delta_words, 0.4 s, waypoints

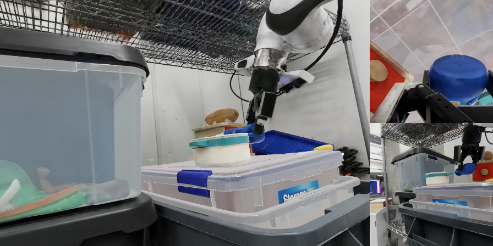R 183 -28 579, -33 94 6, -2 6 -100, 72. Camera 291, 1 -13 99, 100 9 0

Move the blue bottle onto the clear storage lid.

R right 35 down 8 away 21 tipnear 3 ccw 21 tipleft 1 close 40
